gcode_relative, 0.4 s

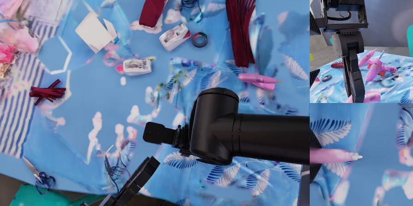R 372 101 64, 1 23 -97, 99 -17 -3, 25. L 309 165 231, 79 -54 -29, -3 44 -90, 56. Camera 310 2 852, 23 25 -94, 5 -97 -24

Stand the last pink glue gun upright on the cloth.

T1 G91 G1 X0.6 Y0.4 Z-10.5 A0.3 B-0.3 C0.3 S14.6
T2 G91 G1 X0.0 Y0.0 Z0.0 A0.0 B0.0 C0.0 S56.1
